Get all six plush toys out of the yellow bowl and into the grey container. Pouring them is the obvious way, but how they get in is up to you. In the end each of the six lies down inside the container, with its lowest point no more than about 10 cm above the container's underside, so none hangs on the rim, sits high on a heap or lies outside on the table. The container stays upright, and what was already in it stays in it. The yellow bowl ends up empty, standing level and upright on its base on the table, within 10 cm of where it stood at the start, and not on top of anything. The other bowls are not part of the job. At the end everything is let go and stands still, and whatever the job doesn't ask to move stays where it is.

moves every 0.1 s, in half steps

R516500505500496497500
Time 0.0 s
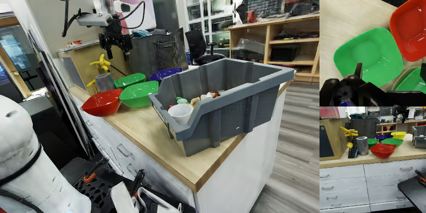C527 R449526421484598511415481549088e409437307

R532500511500492493500
R560502520501484488500
R589502528500478483500
R601504532499476482500
R607506537499476482500
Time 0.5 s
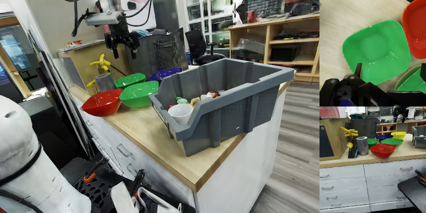C527 R458527423489599510410486541088e412437311

R610510539500474480500
R613510542500474480500
R613512542498472479500
R613512542498472479500
R613514542499472477500
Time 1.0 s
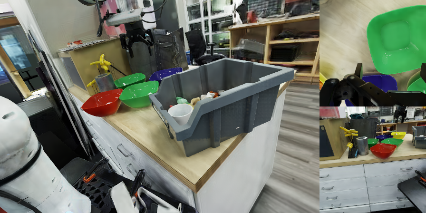C527 R475530429499600509404496527088e418438320

R613516542499472477490
R615520540499472477490
R613520539498472479493
R612524540498472479489
R612526540499472477488
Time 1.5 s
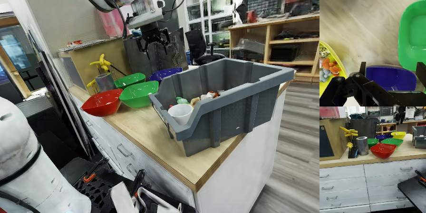C527 R492534434509599510401508511074e424441329

R612528540499472477488
R610532539499470477484
R609534538499470477488
R607538540499470477491
R600540537498470476488
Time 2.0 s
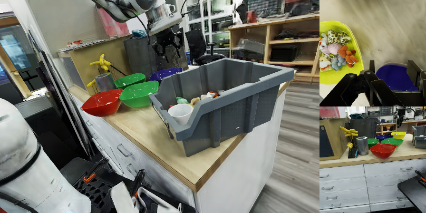C527 R509542440519597513402519495052e431445337

R589538534499472477488
R576534531498476479491
R565526526499478482500
R558518523499482484500
R544508518500486487500
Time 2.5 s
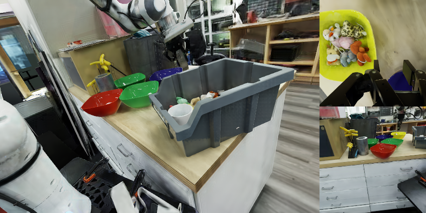C527 R518548443525596515405527484041e435449343

R539506514501488488493
R535506513500490490493
R534506511500490490495
R534508511500490490500
R534508511500490490500
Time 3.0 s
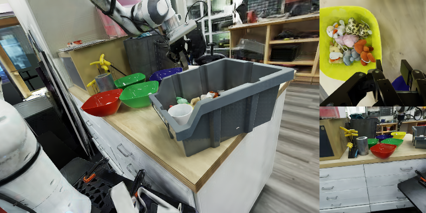C527 R522551445528595517407531479034e437451345

R534508511500490490500
R530506510500490490500
R527502507499492492500
R524498508499494492500
R522494507500496493500
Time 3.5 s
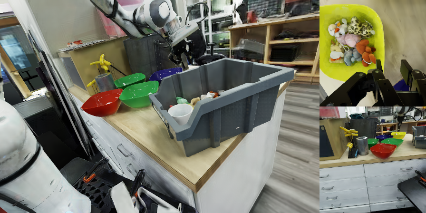C527 R523553446529594517409533476034e438452346

R521494505500496493500
R521494505499496494500
R516496505
R512498504
R506500502
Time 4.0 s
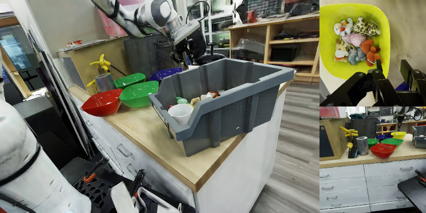C527 R526552446531593518410535474034e439452346

hold
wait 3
R500518503
R502538507500498500500
R509566512500496500500
R514586515500494500500
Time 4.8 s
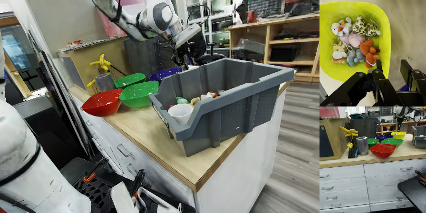C527 R526557447531593518410535473034e440454348

R513572512
R516566515
R517558517
R517550517
R517546517
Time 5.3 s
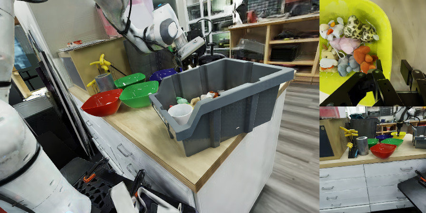C527 R529570449531593518411535471034e444460353

R514538515
R512530514
R507516510
R505508506
R504500505
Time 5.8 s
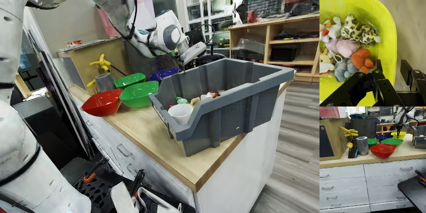C527 R531575450531593518411535471034e446463356

R502498504
R500498503502500501466
R498500503502500501466
R498500503502500501469
R496502502502500501479
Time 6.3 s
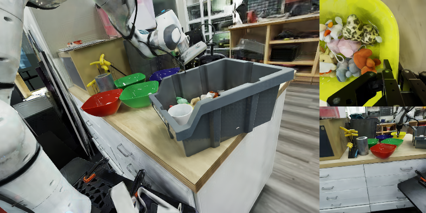C527 R531574450531593518411535471007e447463356

R496502502502500501490
hold
hold
hold
hold
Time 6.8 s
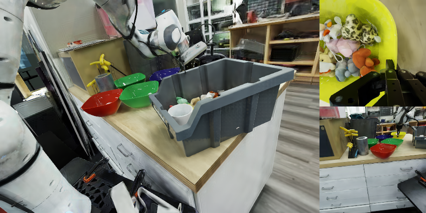C527 R531574451531593518411535472003e447463356

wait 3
R497490500
R497482500
R497454500
R498428499
R500390497
R498360493499504502498
R487342498499518502498
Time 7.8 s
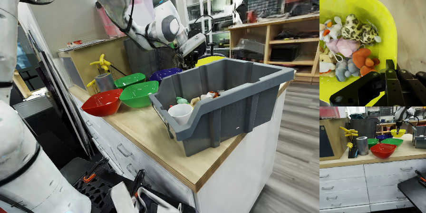C527 R532563452532593520411536472003e445460353

R475336504498530503498
R455346507498544503498
R443356510497552500498
R444380506496550499498
R451398499495546496498
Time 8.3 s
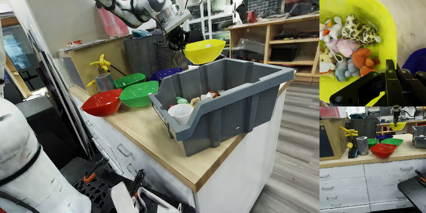C527 R522539457532594513406533493003e437454350

R476430489495534496498
R496454482495524494498
R509470477495516494498
R512478477495512494498
R511478478494510495498
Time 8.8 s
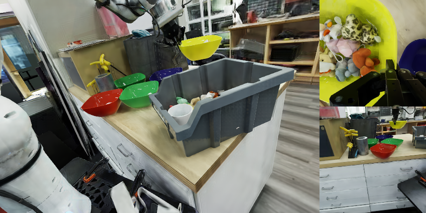C527 R520535457533594510406533501003e435453350

R507478480494510495498
R505478486495508496498
R500482493
R498488496
R498496496
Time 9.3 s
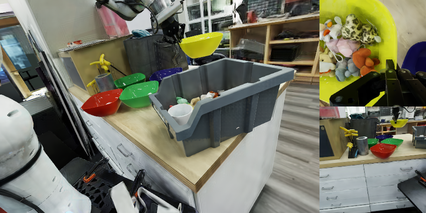C527 R520532455535593507406535504003e434453350

hold
R501504498
R500504500
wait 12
R494496488502500504498
R488490476502500507498
R473478453502504514498
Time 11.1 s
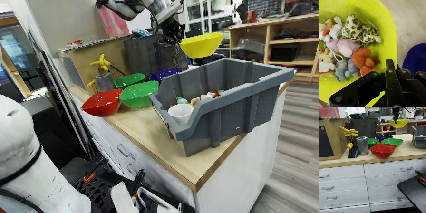C527 R520532454535594506406535504003e434452349

R458464432503510522498
R452458427504510525498
R445450420506514529498
R442448417506518532498
R443452423507520530498
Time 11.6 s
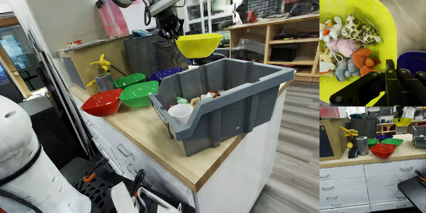C527 R515525442523597504403522514003e431447342

R442446420508526533498
R442442417511532536498
R446440415513540537498
R453438416514542538498
R462444417517544537498
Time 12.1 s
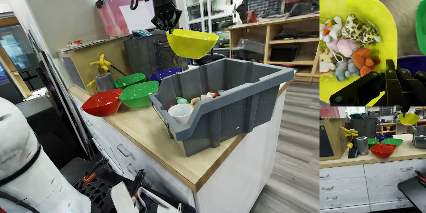C527 R508515428504600506406502534003e428443331

R467450421519544539498
R475458422520544537498
R480464423523544537498
R488466426525542536498
R490466426527542537498
